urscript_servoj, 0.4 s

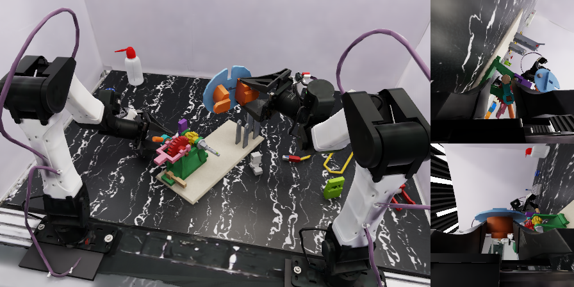R joints 18 93 37 65 -42 96, 334 -50 251, 49 86 12, 8 9 -99, 61. L joints 5 100 37 8 57 -58, 308 169 65, 38 -82 -43, 44 -26 86, 51. Camera -351 -97 716, 71 13 -69, 18 -98 0
servoj([0.3228, 1.6247, 0.6469, 1.1400, -0.7253, 1.6671]) # right
rq_move(81) # right
servoj([0.0818, 1.7475, 0.6439, 0.1432, 0.9947, -1.0040]) # left
rq_move(111) # left

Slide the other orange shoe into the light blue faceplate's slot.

rq_move(196) # right
servoj([0.0708, 1.7455, 0.6725, 0.1421, 0.9755, -1.0257]) # left
rq_move(110) # left
